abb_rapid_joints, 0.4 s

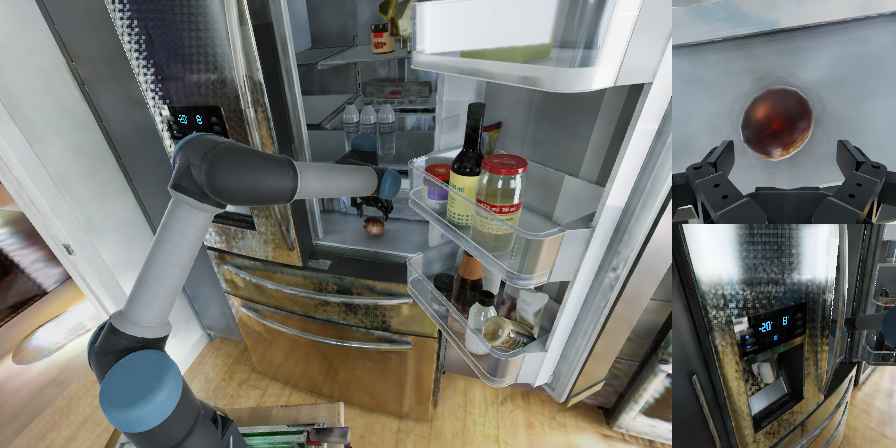R joints -204 -46 69 -121 -88 -16, 776 -194 80, 13 -2 -99, -14 -99 0, 85. Camera -158 -469 705, 76 34 -55, 34 -93 -11
MoveAbsJ [-204.3,-45.7,69.1,-121.0,-87.9,-15.8], vmax, fine, tool0;
g_MoveTo 84.8;

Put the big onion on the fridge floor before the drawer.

MoveAbsJ [-205.9,-59.0,86.1,-135.4,-84.9,-15.2], vmax, fine, tool0;
g_MoveTo 84.9;
